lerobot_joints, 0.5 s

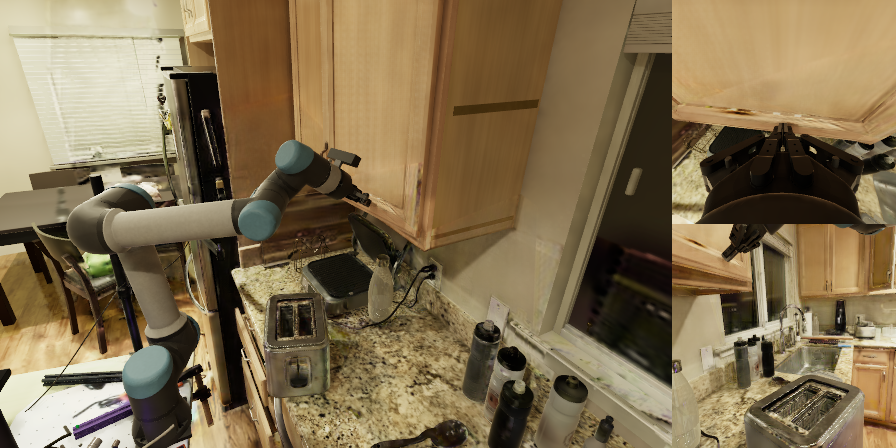R joints -208 -98 90 -128 -56 -29, 610 -14 544, 79 22 -58, 27 -96 0, 1. Camera 127 -846 919, 39 82 -42, 90 -43 0
{"j1.pos": -208.1, "j2.pos": -98.0, "j3.pos": 90.0, "j4.pos": -127.7, "j5.pos": -55.6, "j6.pos": -29.0, "grip.pos": 1}

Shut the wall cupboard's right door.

{"j1.pos": -206.4, "j2.pos": -96.7, "j3.pos": 89.2, "j4.pos": -129.5, "j5.pos": -57.8, "j6.pos": -26.5, "grip.pos": 0}
